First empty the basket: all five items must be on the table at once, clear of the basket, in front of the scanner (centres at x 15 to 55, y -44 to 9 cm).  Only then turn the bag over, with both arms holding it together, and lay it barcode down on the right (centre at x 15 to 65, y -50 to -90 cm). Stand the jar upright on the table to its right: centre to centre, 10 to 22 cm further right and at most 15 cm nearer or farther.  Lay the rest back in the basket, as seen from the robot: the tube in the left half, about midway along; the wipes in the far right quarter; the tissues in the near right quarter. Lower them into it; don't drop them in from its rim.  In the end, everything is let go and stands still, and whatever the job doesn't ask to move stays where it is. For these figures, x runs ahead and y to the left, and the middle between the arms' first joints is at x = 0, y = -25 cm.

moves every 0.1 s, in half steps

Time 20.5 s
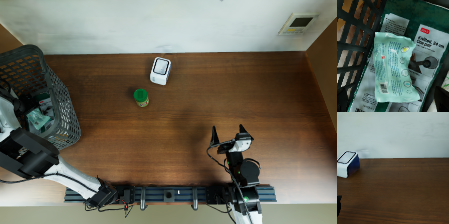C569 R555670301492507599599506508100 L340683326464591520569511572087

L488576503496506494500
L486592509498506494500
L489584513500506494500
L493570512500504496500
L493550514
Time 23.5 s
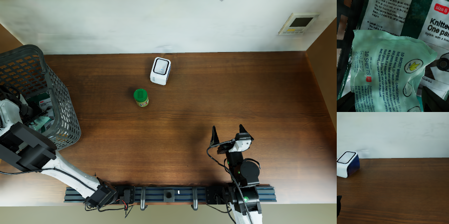C569 R555670301492507599599506508100 L339698324474595515571508570062

L528272537549482512490
L542256536557480511490
L554256539561480509490
L570270539560482505490
L578282536560484501490
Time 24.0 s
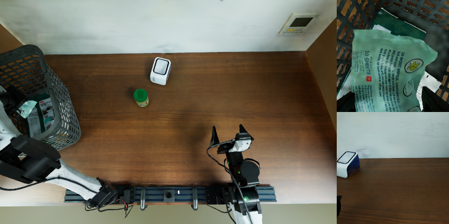C569 R555670301492507599599506508100 L345666328469589534563493578062

L590290534562486497490
L598292531562490497490
L620306534560496493490
L636320537556500491490
L656356542544510490490
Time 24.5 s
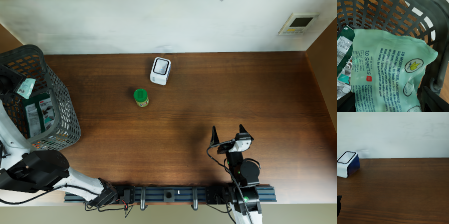C569 R555670301492507599599506508100 L365636338471575559559465573062

L666386544536518490490
L666438542518530497490
L660482536506536504490
L638536529491542510490
L615572522481542517490
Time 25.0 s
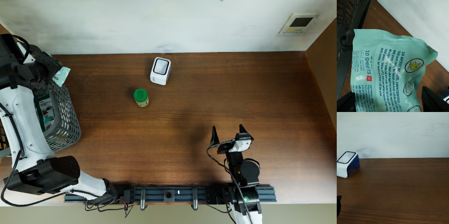C569 R555670301492507599599506508100 L397638349489575565573462557062

L589596512475542523490
L570604507473542527490
L554612501473544527490
L546620506475544527490
L542638506473544525490
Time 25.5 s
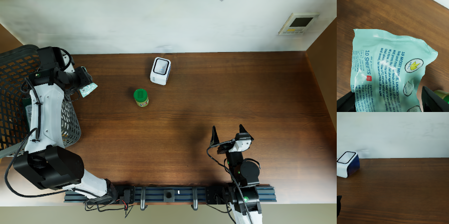C569 R555670301492507599599506508100 L410662351495585552589480541062

L540646504473546523490
L538644500475544521490
L534638500479544521490
L530622499485538519490
L524610499489532517490
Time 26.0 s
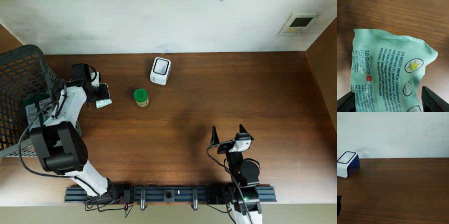C569 R555670301492507599599506508100 L417698351499593537599495515062

L516584499495520512490
L510566500498512508490
L506546500500506506490
L504534502
L504514504
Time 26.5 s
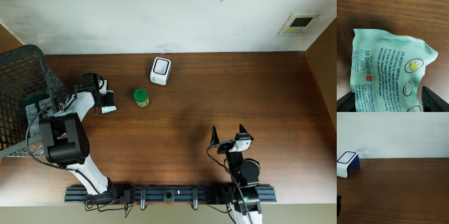C569 R555670301492507599599506508100 L418712350499594535600498509062

L506500504
L504492506
L504490506
L504490506
L506490506
L504490506
L504490506
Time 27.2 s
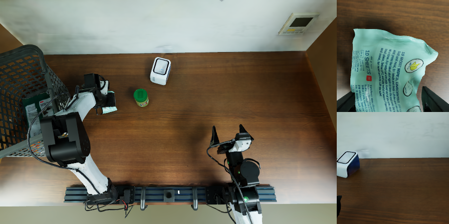C569 R555670301492507599599506508100 L419713350498594534600499509062

L500490504
L500490504
L500490504
L500490504
L500492504
L500492504
L500492504
L500492502
L500492502
L500492502
L500492502
L500494502
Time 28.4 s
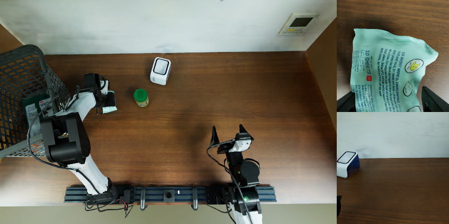C569 R555670301492507599599506508100 L419712350497594535600500508062

L500496502
hold
hold
L500498500500500500522
L500496500500500498522
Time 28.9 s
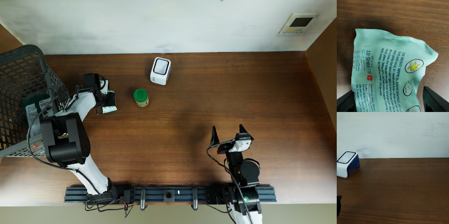C569 R555670301492507599599506508100 L419712351497594535600500508073

L500476496500500498518
L502460490
L499422484500502502500
L497390484504504504500
L490358493511518513500
